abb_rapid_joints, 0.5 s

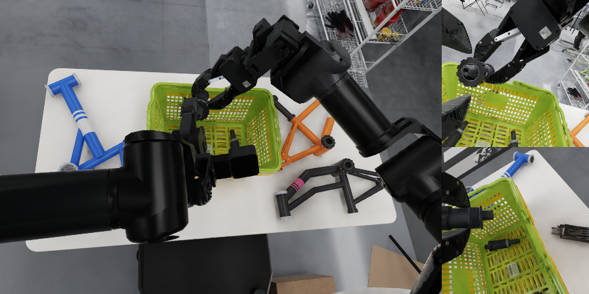R joints -57 -5 49 -62 -153 24 -81, 496 114 282, -7 49 -87, -46 -79 -41, 33. L joints -69 60 -91 -146 53 67 44, 437 127 315, 81 -22 -54, -58 -27 -77, 64. Camera 150 212 894, 33 -21 -92, -7 -98 20
T_ROB_R: MoveAbsJ [-56.7,-5.3,48.8,-62.4,-153.1,24.4,-80.8], vmax, fine, tool0;
T_ROB_R: g_MoveTo 33.3;
T_ROB_L: MoveAbsJ [-69.2,60.4,-91.4,-146.0,53.2,67.1,44.4], vmax, fine, tool0;
T_ROB_L: g_MoveTo 63.6;

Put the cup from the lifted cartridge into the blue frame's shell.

T_ROB_R: g_MoveTo 19.3;
T_ROB_L: MoveAbsJ [-69.6,59.3,-92.1,-143.9,51.8,66.2,42.9], vmax, fine, tool0;
T_ROB_L: g_MoveTo 56.2;
